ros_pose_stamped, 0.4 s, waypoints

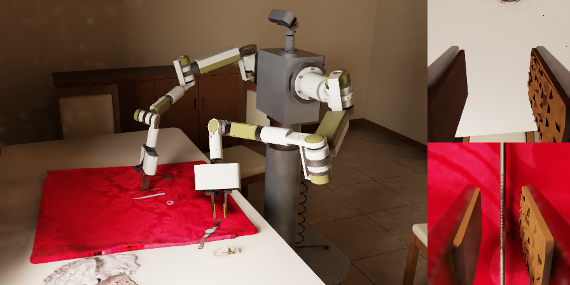R 622 -79 23, 21 0 -98, 0 -100 0, 19. L 473 441 131, 12 49 -87, -97 25 1, 30. Camera 943 1678 867, -32 -88 -34, -94 34 0
right_pose: {position: {x: 0.6221, y: -0.0794, z: 0.0232}, orientation: {x: 0.995, y: 0.001, z: 0.104, w: 0.001}}
right_gripper: {position: 0.0185}
left_pose: {position: {x: 0.4733, y: 0.4410, z: 0.1308}, orientation: {x: -0.590, y: 0.765, z: 0.162, w: 0.203}}
left_gripper: {position: 0.0298}

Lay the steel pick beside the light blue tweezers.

right_pose: {position: {x: 0.6229, y: -0.0796, z: 0.0441}, orientation: {x: 0.995, y: 0.002, z: 0.104, w: 0.000}}
right_gripper: {position: 0.0173}
left_pose: {position: {x: 0.4738, y: 0.4418, z: 0.1311}, orientation: {x: -0.590, y: 0.765, z: 0.161, w: 0.203}}
left_gripper: {position: 0.0301}
